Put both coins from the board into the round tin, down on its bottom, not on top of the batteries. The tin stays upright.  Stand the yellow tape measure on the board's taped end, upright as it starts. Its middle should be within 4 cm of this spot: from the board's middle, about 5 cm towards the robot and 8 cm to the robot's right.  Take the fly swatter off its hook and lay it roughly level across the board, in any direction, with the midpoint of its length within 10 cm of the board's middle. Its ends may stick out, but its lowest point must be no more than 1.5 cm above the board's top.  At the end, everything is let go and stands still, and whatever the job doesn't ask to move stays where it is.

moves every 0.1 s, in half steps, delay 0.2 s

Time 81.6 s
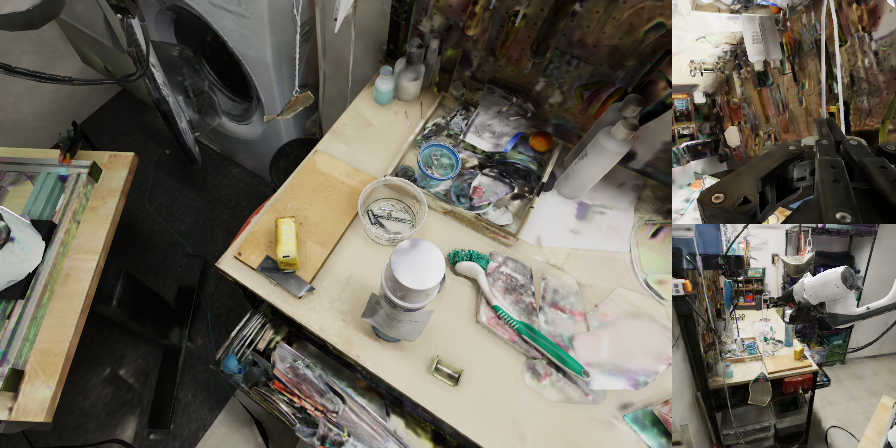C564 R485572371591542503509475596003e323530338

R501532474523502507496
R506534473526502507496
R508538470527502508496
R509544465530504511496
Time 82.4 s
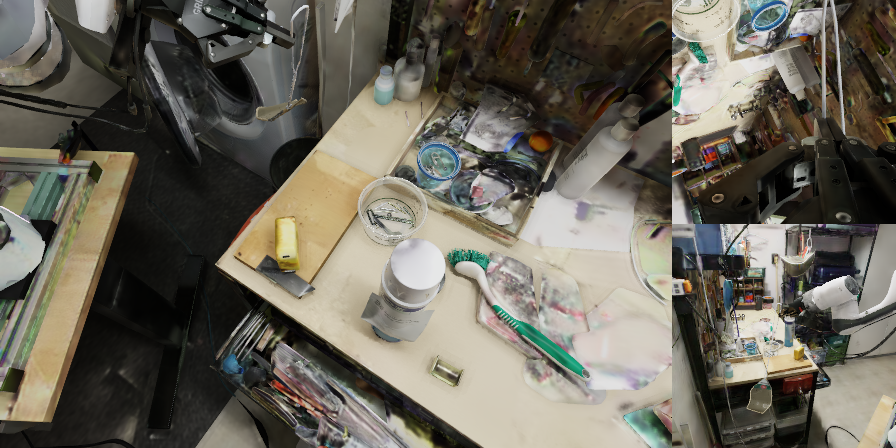C564 R485586352586550504522454586003e327529332

R512534481522498506496
R513536479522500506496
R516538474523500507496
R515544465526502507496
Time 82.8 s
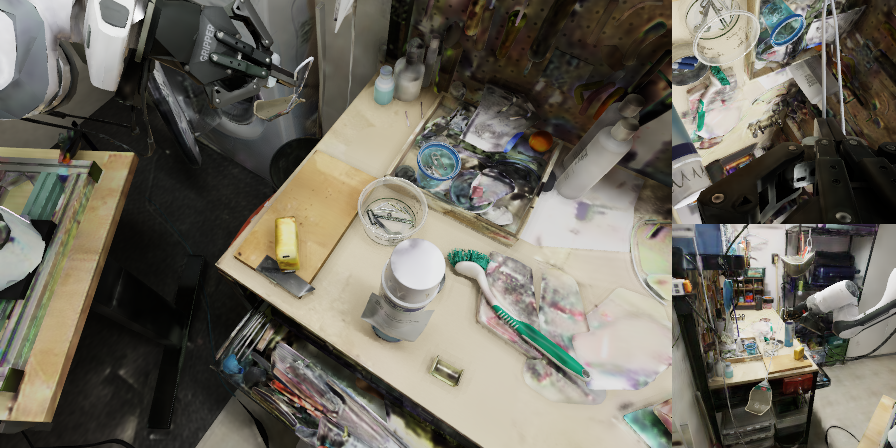C564 R486594344584554507529446579003e331529326

R514532478520500505496
R514536475520500505496
R515536471522502506496
R518540462526504507496
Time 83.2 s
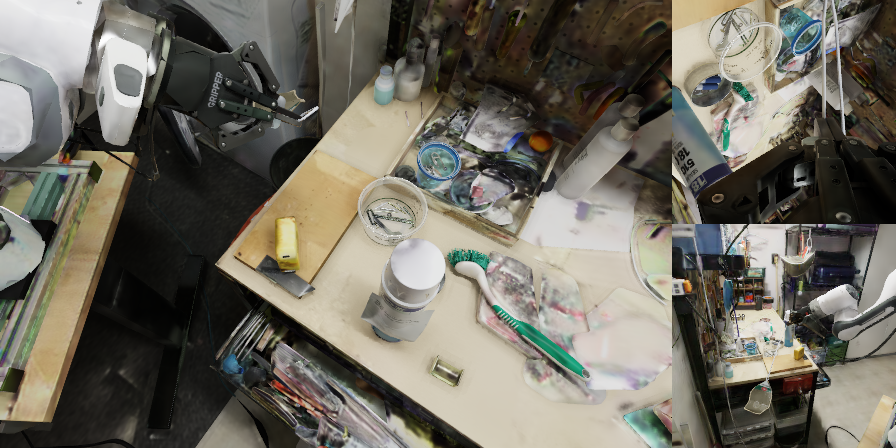C564 R487602335581558510535439571003e335530317

R514526475520500505496
R511524475523500504496
R513524471524502506496
R513532461529502507496
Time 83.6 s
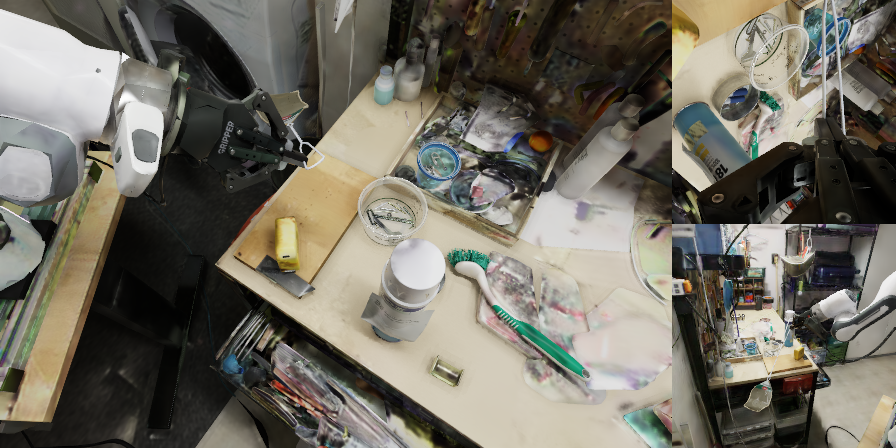C564 R488611326578561512542434562003e339532309

R513522474523500504496
R514524472524500506496
R520528469526500507496
R523534459529502510496
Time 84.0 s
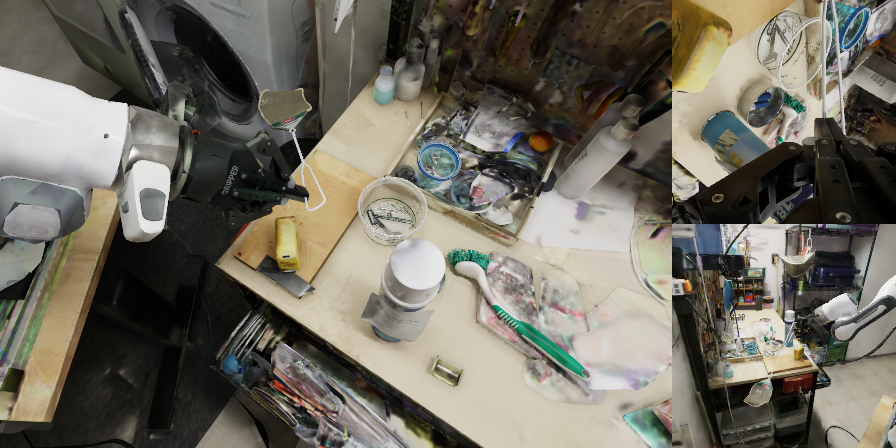C564 R488618317576563515548429552003e341536299

R524522470524500506496
R525522469526500507496
R528526466527502506496
R532534456530504508496
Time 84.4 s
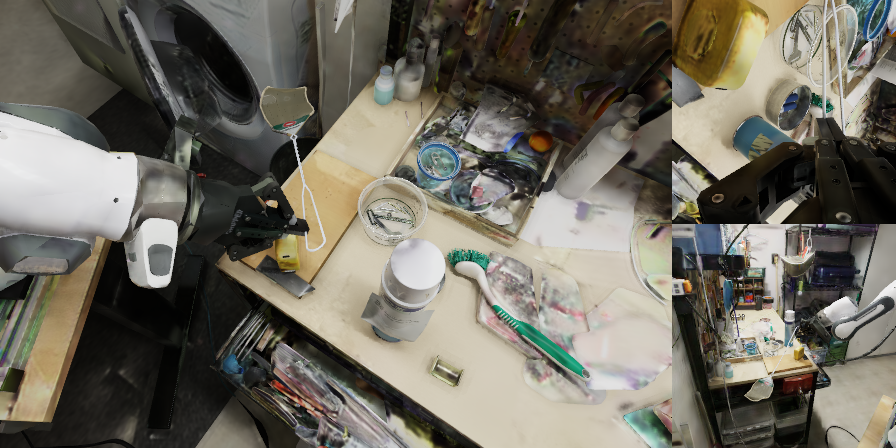C564 R488626309573565519554427541003e342541289

R532522467526500504496
R532524464526500504496
R535526458529502504496
R537534450530504505496
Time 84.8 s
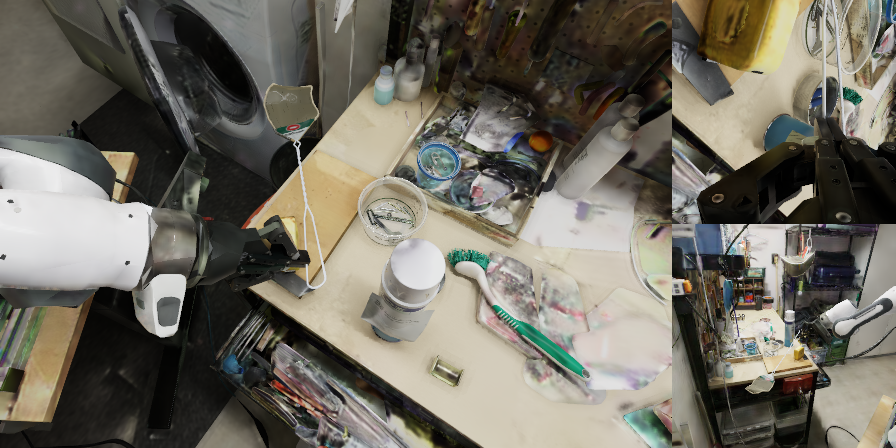C564 R489633301570567523560426530003e343547279

R536522463526502504496
R538526461526502504496
R539530460527502503496
R540534455526502504496
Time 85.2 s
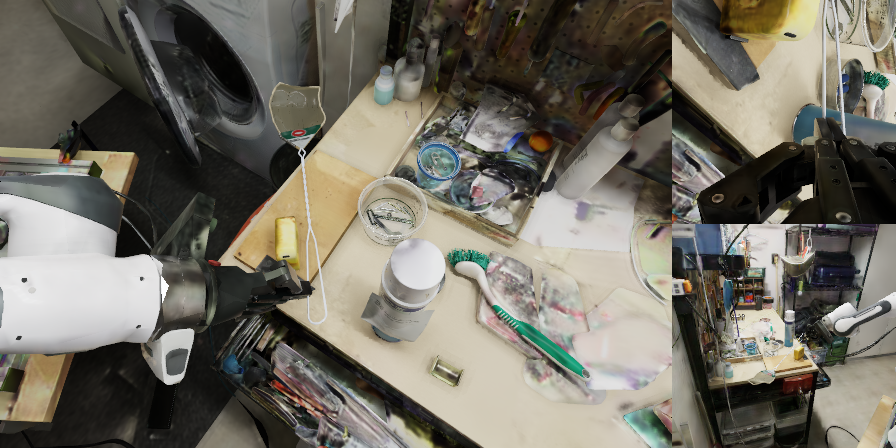C564 R489641292568568528566427519003e343555271

R539540457526502504496
R539538462523502502496
R540530474520500499496
R539526487514500496496
